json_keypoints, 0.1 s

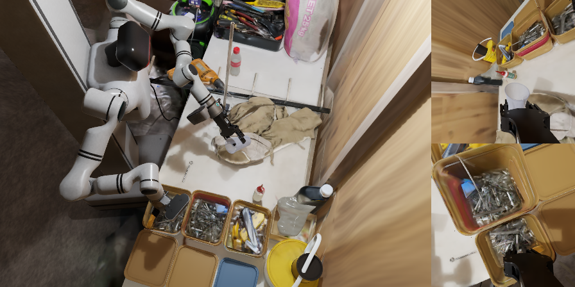R 113 -443 69, 0 0 -100, -66 -75 0, 22. L 412 -214 168, 56 -59 -59, -60 20 -77, 52. Camera 286 -801 1327, 3 45 -89, 100 -7 0
{"right": {"points": [113.2, -442.0, 188.7, 127.0, -426.7, 68.7, 99.3, -458.4, 68.8]}, "left": {"points": [345.1, -143.9, 238.4, 390.6, -207.1, 140.3, 433.5, -221.7, 195.9]}}

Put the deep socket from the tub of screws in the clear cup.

{"right": {"points": [116.1, -444.0, 186.8, 129.7, -428.9, 66.7, 102.7, -460.1, 66.8]}, "left": {"points": [345.0, -144.1, 238.6, 392.4, -207.8, 142.8, 431.8, -221.2, 193.8]}}
